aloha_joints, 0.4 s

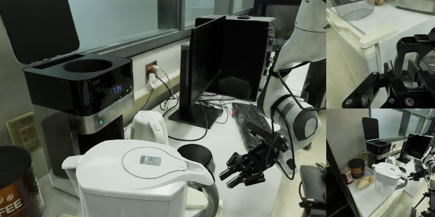R joints -30 35 -10 -142 96 107 10, 427 -94 133, 68 63 -37, 66 -75 -6, 34. Camera 407 512 654, 31 -84 -44, -94 -35 0
[-0.531, 0.611, -0.181, -2.474, 1.673, 1.860, 0.171, 0.39]

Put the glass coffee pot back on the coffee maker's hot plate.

[-0.537, 0.693, -0.160, -2.434, 1.752, 1.861, 0.130, 0.39]
